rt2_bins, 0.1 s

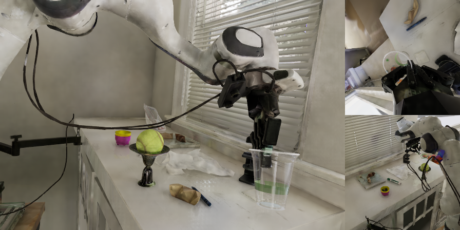R 662 -178 89, -16 -46 -87, 28 82 -49, 7. Camera 317 -591 241, 29 95 -13, 96 -28 9

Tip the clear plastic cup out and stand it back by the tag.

0 128 129 128 140 125 128 235
